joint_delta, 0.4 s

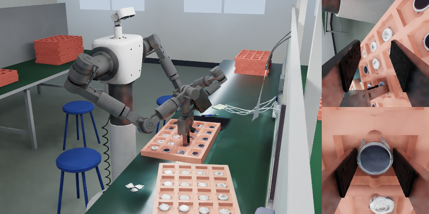R joints 147 -106 -133 -66 29 114 53, 401 -3 36, 5 1 -100, -2 -100 -1, 41. L joints -119 -88 115 -94 -80 122 152, 334 168 149, -62 -54 -58, 29 52 -80, 34. Camera 851 -1681 888, -32 88 -34, 94 34 0

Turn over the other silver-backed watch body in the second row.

R505504488501515495509515 L504500500499500499501501
